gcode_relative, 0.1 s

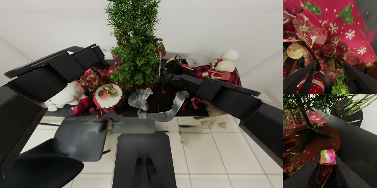R 681 -102 36, 54 74 -40, 81 -59 0, 35. L 677 325 103, 11 14 -98, 75 -66 -1, 69. Base. Camera 220 22 559, 49 0 -87, 0 -100 0

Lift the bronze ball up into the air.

T1 G91 G1 X0.0 Y0.0 Z0.0 A0.0 B0.0 C0.0 S30.1
T2 G91 G1 X0.1 Y1.0 Z-2.3 A-0.2 B-0.1 C0.1 S70.1
